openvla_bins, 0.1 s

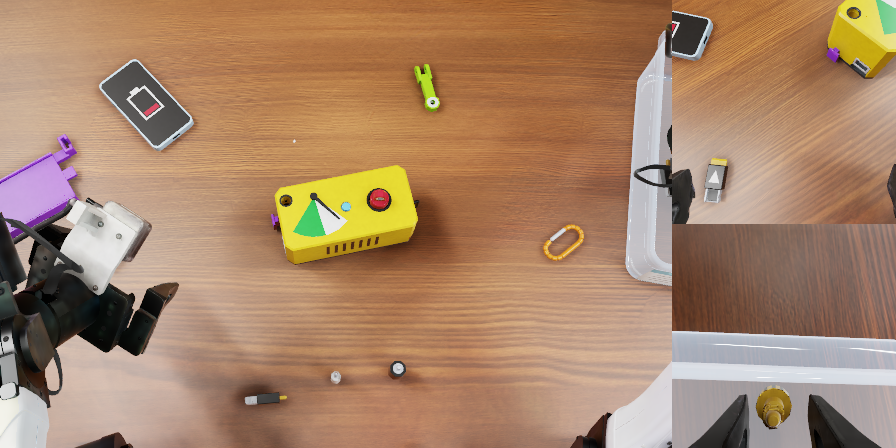R 465 -23 928, 49 35 80, -14 94 -32, 28. L -213 45 776, 33 -29 90, 85 50 -15, 93. Camera 906, 1 -31 -95

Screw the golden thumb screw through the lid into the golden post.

128 128 128 128 128 128 73 128 128 128 128 128 128 251
